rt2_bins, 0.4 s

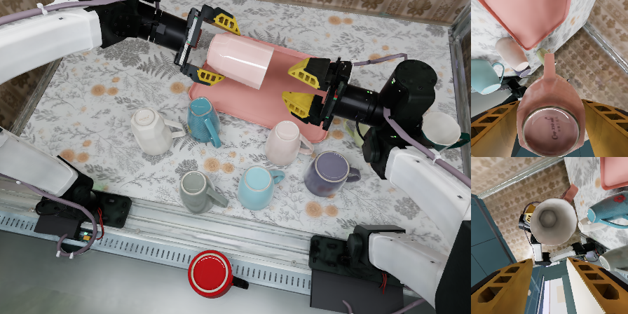R 238 -95 249, 18 98 -2, -29 4 -96, 45. L 289 33 242, 9 -91 -41, 77 -20 61, 76. Camera -119 -67 701, 40 8 -91, 20 -98 0

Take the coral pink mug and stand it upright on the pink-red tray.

0 129 132 128 128 129 127 129 127 123 130 120 132 127 159
